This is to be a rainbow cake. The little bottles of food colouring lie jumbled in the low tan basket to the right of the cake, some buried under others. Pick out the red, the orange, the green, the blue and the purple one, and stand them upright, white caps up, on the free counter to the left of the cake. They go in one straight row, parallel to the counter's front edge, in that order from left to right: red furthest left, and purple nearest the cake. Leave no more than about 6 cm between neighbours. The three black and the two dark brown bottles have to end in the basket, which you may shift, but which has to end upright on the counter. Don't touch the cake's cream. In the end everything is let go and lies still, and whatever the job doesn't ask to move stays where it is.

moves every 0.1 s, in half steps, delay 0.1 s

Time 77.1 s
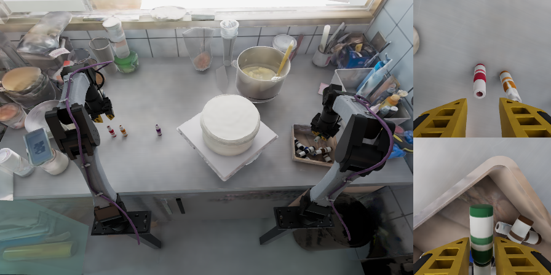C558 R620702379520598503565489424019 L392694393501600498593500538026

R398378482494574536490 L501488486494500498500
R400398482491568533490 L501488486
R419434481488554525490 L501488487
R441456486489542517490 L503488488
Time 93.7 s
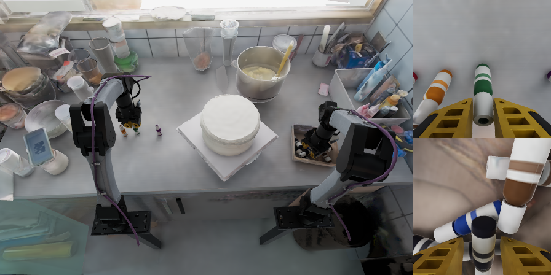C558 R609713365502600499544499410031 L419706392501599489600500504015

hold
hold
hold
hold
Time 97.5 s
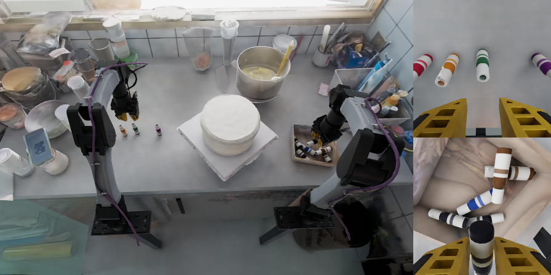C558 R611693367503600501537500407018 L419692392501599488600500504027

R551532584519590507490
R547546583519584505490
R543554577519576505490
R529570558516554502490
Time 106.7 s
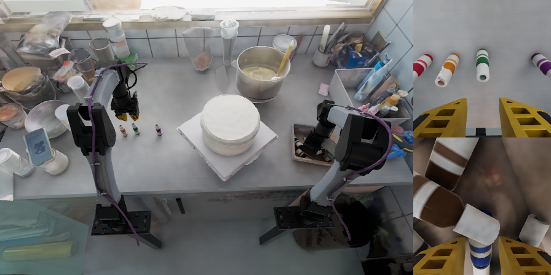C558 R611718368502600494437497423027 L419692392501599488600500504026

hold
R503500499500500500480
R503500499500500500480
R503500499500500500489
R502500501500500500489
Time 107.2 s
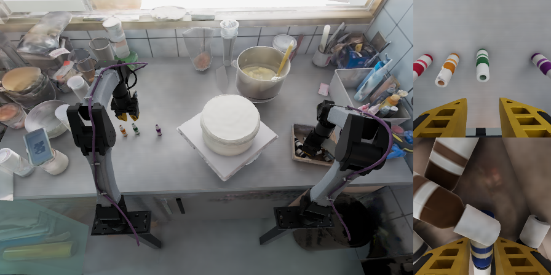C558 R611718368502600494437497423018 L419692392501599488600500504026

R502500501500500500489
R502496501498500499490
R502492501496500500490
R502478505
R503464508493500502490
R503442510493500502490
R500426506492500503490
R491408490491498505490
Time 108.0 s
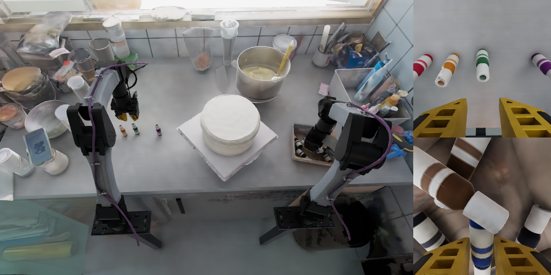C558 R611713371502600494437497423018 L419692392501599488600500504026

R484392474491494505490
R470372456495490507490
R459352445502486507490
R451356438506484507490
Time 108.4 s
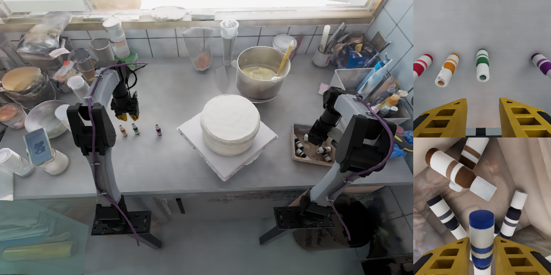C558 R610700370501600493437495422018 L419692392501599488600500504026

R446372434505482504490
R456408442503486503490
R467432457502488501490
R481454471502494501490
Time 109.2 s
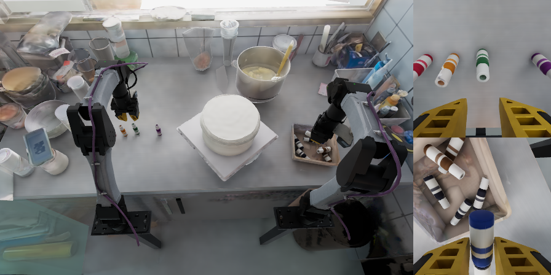C558 R603683362500600498443498418018 L419692392501599488600500504026

R495472491
R495474491
R496484494
R497494497
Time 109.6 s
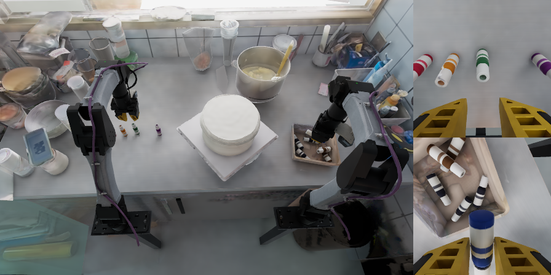C558 R602679362500600500444500417018 L419692392501599488600500504026

hold
hold
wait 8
R493490502503494499490 L503494503506496500500
R485478500505488498490 L503488508511492498500
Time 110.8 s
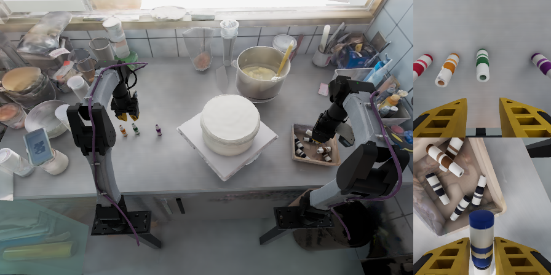C558 R602679361500600500445500417018 L419692392501599488600500504026

R458450503517476494490 L508470507521482495500
R437426503527466491490 L512452509533474493500
R405402506542454491490 L521428502544462487500
R389390508552450493490 L529414498552452482500
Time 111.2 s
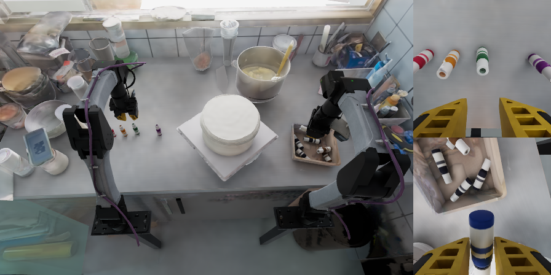C558 R592671364500600510459509409018 L419688390502600495599499512026

R373402511553450495490 L540406486555444474500
R363414515555454498490 L549404478557440469500
R353430524554458504490 L559408469557440460500
R344434536558464512490 L567410466555442453500
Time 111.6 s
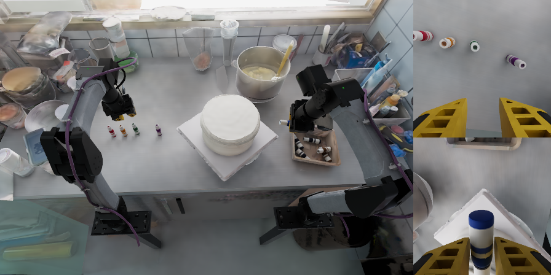C558 R568657361493595532493531405019 L423673381508598520592485535026

R337436544558468521490 L570416463552444445514
R327436546561470526490 L575416463549446440514
R320440550557472531490 L577420461547450435508
R311448551553474534490 L578420464545452429500
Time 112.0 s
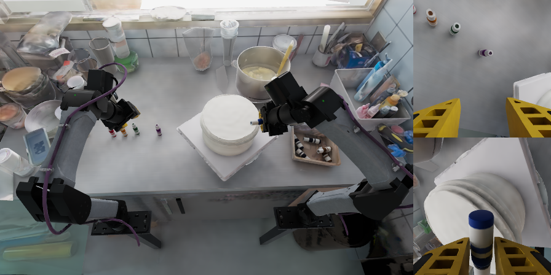C558 R541651360475585546516551415019 L433661369519587546574457551040

R305458548547474538490 L576424470543458422500
R302458545546474542490 L574424475541462417500
R302460541543472543490 L573426483535468411500
R300462538542470542490 L575424489533476405500
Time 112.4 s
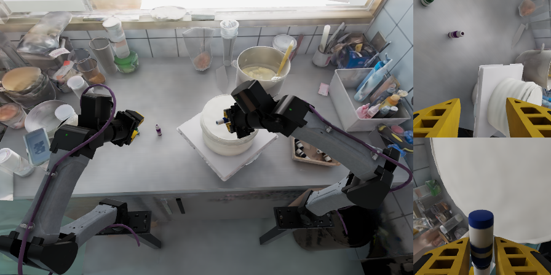C558 R512650362455573552525566429019 L443653357534568565544428553040

R300466534540468541490 L569430499529482404500
R300460529538466545490 L563436503524488406500
R314452524536468546490 L551442511519492417500
R331448520532470545490 L544444513518496426500
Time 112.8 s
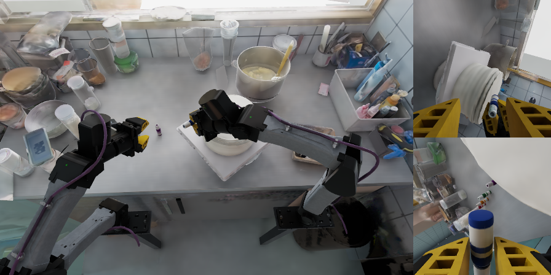C558 R484655363439562549530575441019 L451650352549546574506413550040

R375450518527480536490 L533454515516498444500
R407456517523486530490 L525462514514500458500
R445456515518492524490 L518460514515502472500
R462454515515496523490 L516458513516504481500
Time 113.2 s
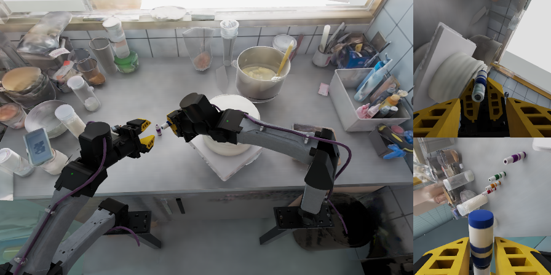C558 R468656364430554546530581450019 L454650352555535576485415550040

R471454514514498520490 L515460512517504485500
R473456515512500520490 L513464510516504487500
R475460514510500519490 L512466509517504489500
R475464514510500519490 L511466511516504491500
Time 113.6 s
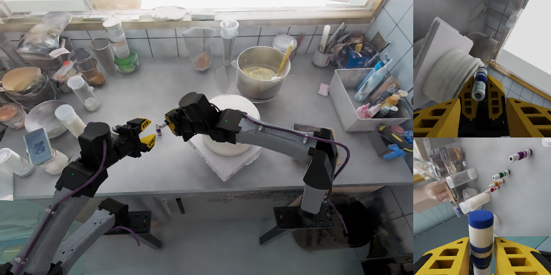C558 R467654364428552546528583452019 L455649352556532576481415550040

R479470511509500516490 L510468508516502493500
R483472511508500514490 L508470507513502494500
R486476508506500511490 L506478507510500495500
R491480505505500509490 L504486506508500497500
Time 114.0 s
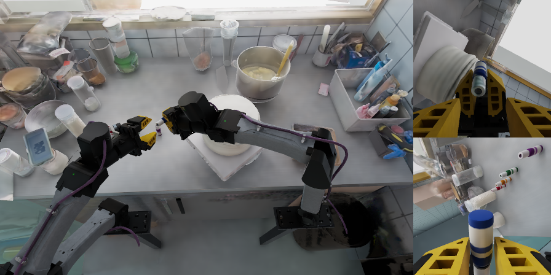C558 R465652366426548547525585454018 L456647353558527577480414546040

R497488503502500505490 L503492503
R499494502
hold
hold
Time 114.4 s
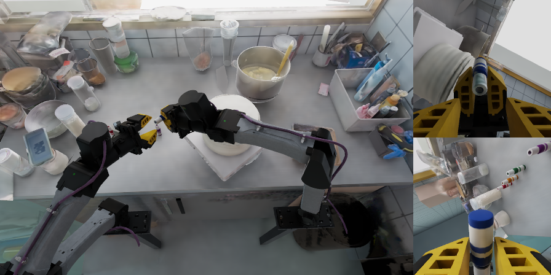C558 R464650366424544548522587455018 L456645354559524577478413543040

L497504501
L497504501
L497504501
L497504501
L497504501
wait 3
L507496505503504499500
L515492510506510496500
L523496524507514494500
L529502537507516492500
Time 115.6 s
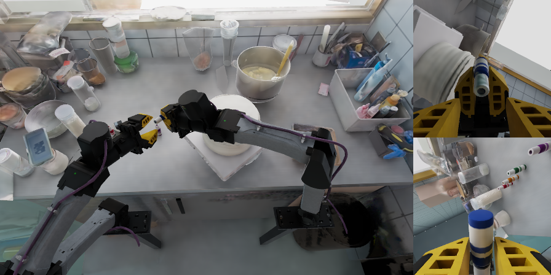C558 R463650366424544548522587455018 L457645354560523577479413544040

L526508534504512495500
L522508526503510497500
L513496510506508496500
L509490504508506497500
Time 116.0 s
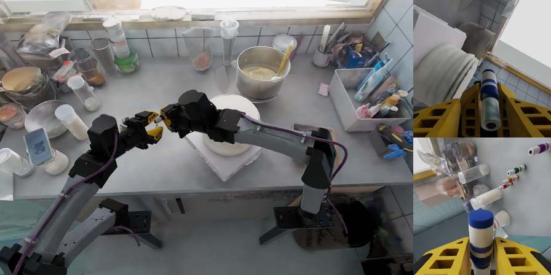C558 R463650366424544548522587455018 L460650360563525574480414547040

L504486500507504498500
L503486499505504498500
L503488499505504498500
L503488499505504498500
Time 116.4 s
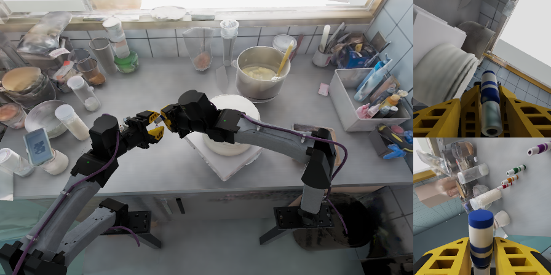C558 R464650366424544548522587455018 L461650361564524573479414546040

L503490499
L503492499
L501496498502500501467
L500496500502500501467
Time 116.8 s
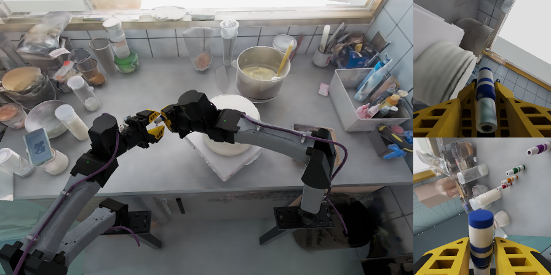C558 R464650366425545548522586455018 L461649360565522573479413545031

L500498500500500500485
L501498498499500502493
L501500498499500502493
L500500500499500502493
L498498499
L500500500
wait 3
R498498499502500501520
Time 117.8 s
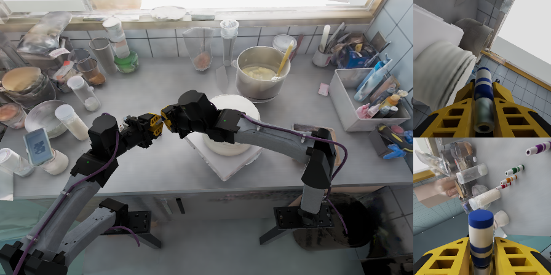C558 R464650366425545548523586455018 L461649361565522573479413545015

R498498499502500501520
R500498500502500501516
hold
hold
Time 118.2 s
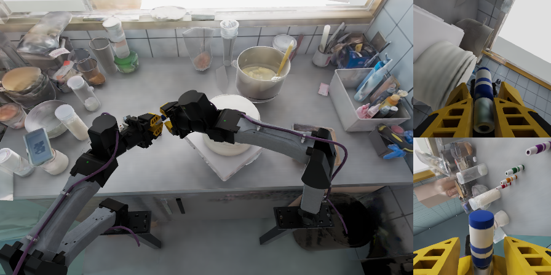C558 R464650366425545548523586455038 L461649360565522573480413545015

hold
R508496497 L493506497496502500490
R516494491501500498500 L487514495491504505490
R538482479 L466526506487504523490
R558470467 L450536517483504538490
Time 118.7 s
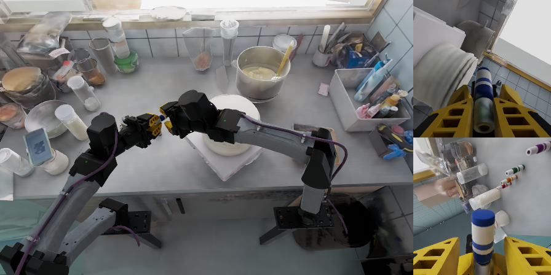C558 R464650366425545548523586455038 L459649361564525573481413546015

R573454456 L430540535482508564490
R577446451 L422556545475514585490
R564460456 L424570541470528598490
R550484466498500493500 L426582529468540604490
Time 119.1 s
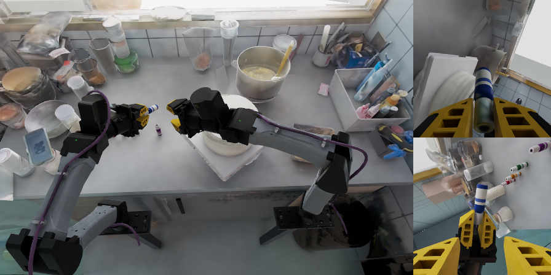C558 R472640361423541548519588457038 L448650371551548571507415552015

R532512478495502490500 L431598516462552603490
R523528485494502487500 L434600509460560602490
R520528486494502487500 L445606504452570595490
R520526488495502490500 L448610497448576589490
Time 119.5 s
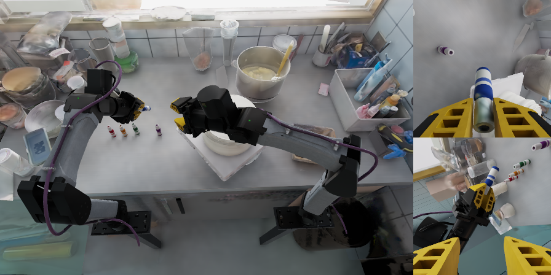C558 R474637359422540548519588457038 L439660380535578552556439556015

R520524488497502490500 L456610491442582578490
R518522488497502492500 L465610486438586570490
R517514489497502492500 L477606489440584556490
R513500494 L482604491441580546490
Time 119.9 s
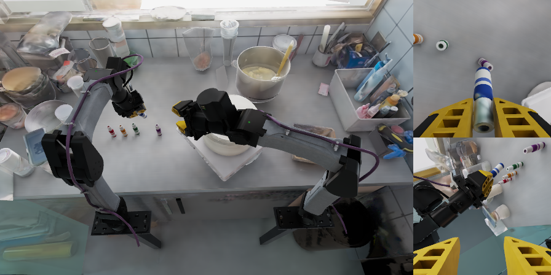C558 R476640358424544548522587456038 L434675387516596523590477536015

R509494499 L485598494453564533490
R504496500 L489594500462548521490
L491590496471530514490
L492586499477518510490
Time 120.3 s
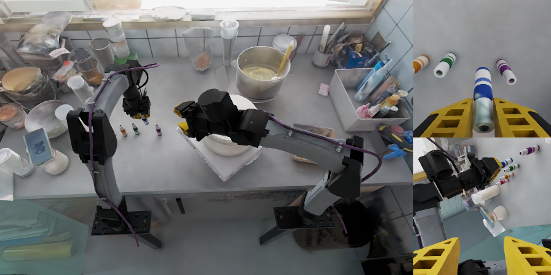C558 R477640358425545548523586455038 L433690392505600502599495510015

L493580495480510507490
L494578498483504506490
L495568491483502504490
L495558485483500504490
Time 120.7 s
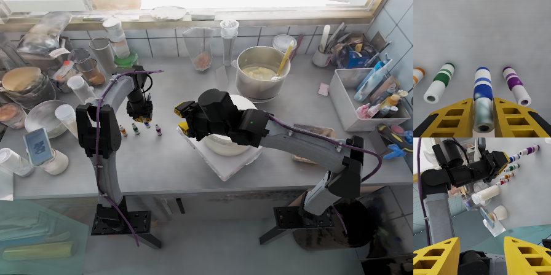C558 R477640358425545548523586455038 L433699395503600497600497504015

L495544481485500505490
L494536478485500505490
L492534476485500505490
L493534474483500504490
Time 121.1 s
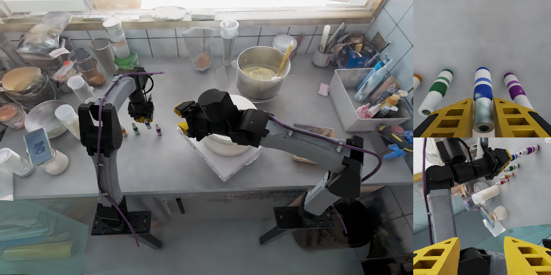C558 R477640358425545548523586455038 L433701396503600496600497504015

L493532474485500505490
L493532474485500505490
L492528476485500505490
L497520481489500502490
L499510487493500502490
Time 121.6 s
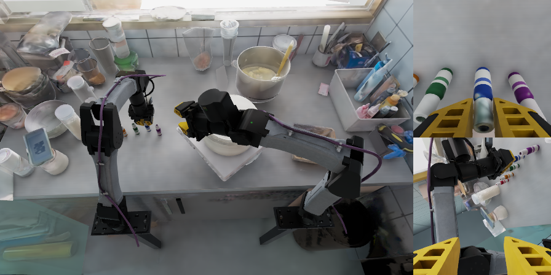C558 R477640358425545548523586455038 L432705394502600492600499504015

L498500489
L499496491
L500496494
L500496494
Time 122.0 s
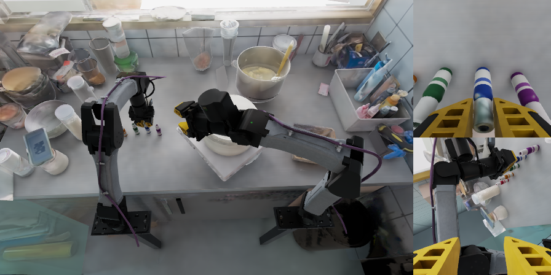C558 R477640358425545548523586455038 L432706393501600491600499504015

L500496494
L500496494
L500496496
L500496496
L501496498
hold
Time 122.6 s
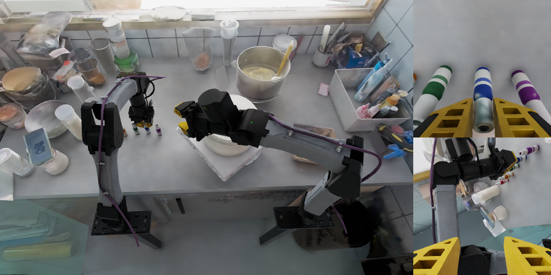C558 R477640358425545548523586455038 L432706393501599489600499504015

hold
hold
L499496502
L499496502
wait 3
L500498504
L500500504504498500490
L502506505
L502510505
L502510507507500498490
L502512511509500499490
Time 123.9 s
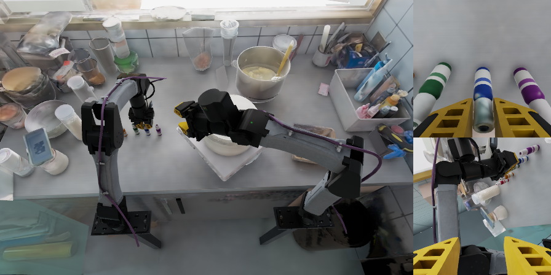C558 R477640358425545548523586455038 L432707391501599487600500504015

L502512511509498499490
L503514510506498500490
L503514510
L503512510
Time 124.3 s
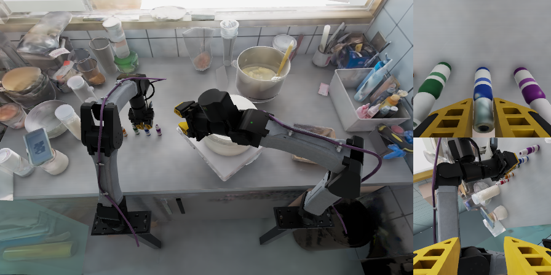C558 R477640358425545548523586455038 L432707391501599489600500504015

L503512510
L503512510
L503512510
L503512510
L503512510
L503512510
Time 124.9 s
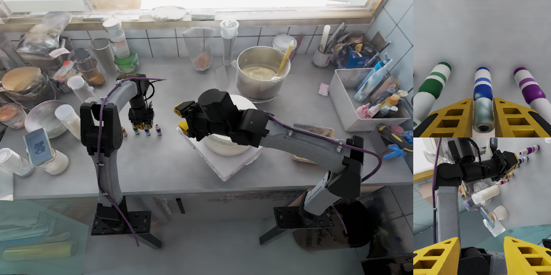C558 R477640358425545548523586455038 L432707391501599489600500504015

L503512510
L502512507
L502512507
L502512507
L502512507
L502512507
L502512507
L502512507
L502512507
L502512507
L502512507503500499514
L502512507503500499512
L502510507501500498509
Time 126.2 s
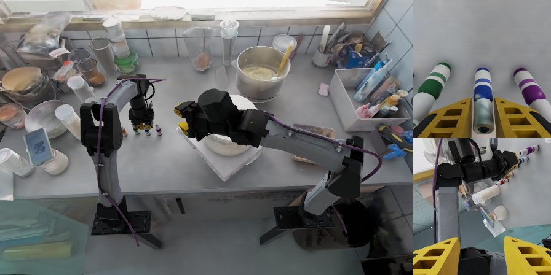C558 R477640358425545548523586455038 L432708391501600490600500504021

L502500507
L500498504
L500498504
L502490501
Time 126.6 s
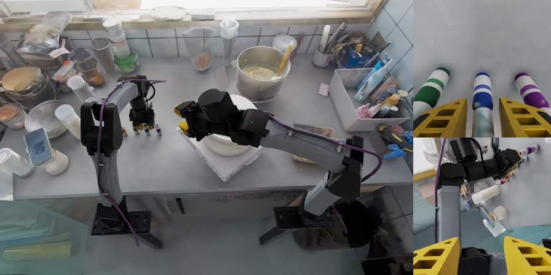C558 R477640358425545548523586455038 L432709391501600491600500504026

L501480498
L500464494
L500448489
L500426485
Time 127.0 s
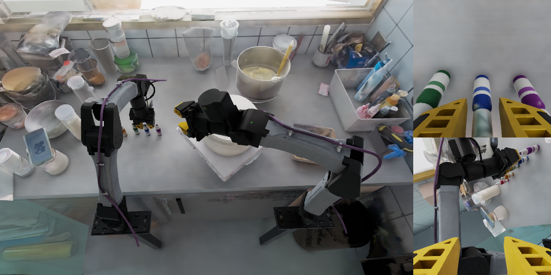C558 R477640358425545548523586455038 L432708393501600492600499504026

L497412480498500499500
L498410478500500500500
L499412476500500500500
L498422478503500499500
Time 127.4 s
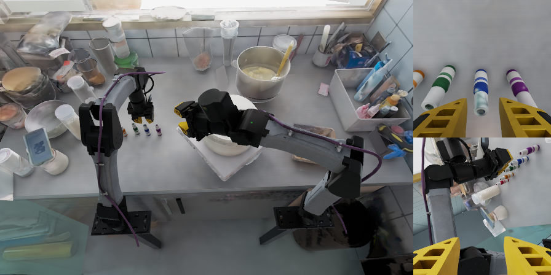C558 R477640358425545548523586455038 L432700395501600494600499504026

L498430482
L497444480
L499454480
L498462478
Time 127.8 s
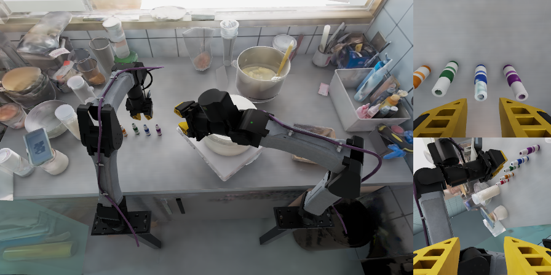C558 R477640358425545548523586455038 L432695395501600495600499504026

L498464478
L499464480
L499464480
L500468485
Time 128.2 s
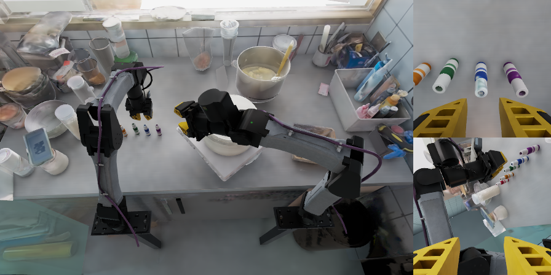C558 R477640358425545548523586455038 L432694394501600494600499504026

L499474491
L500486496
hold
L500506500
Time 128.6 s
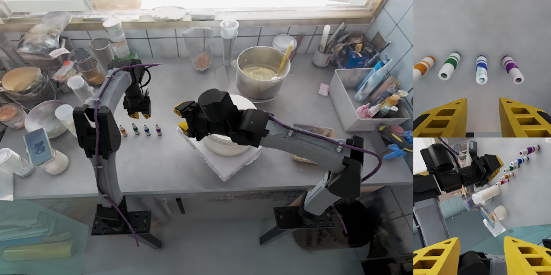C558 R477640358425545548523586455038 L432689393501600496600499504026

L500506500
L500506500
L499506502
L499506502
L499506502
L499506502
L500506500
L500506500
L500506500
L500506500
L500506500
L499504502
L500504500
L500504500
L500504500
L499504502
hold
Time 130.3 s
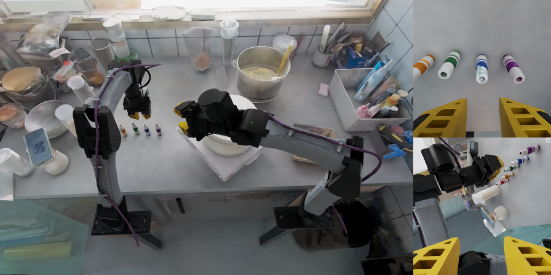C558 R477640358425545548523586455038 L432690392501600495600499504026

hold
hold
hold
hold
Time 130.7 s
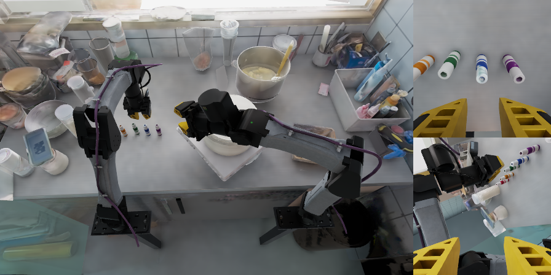C558 R477640358425545548523586455038 L432690392501600495600499504026

done
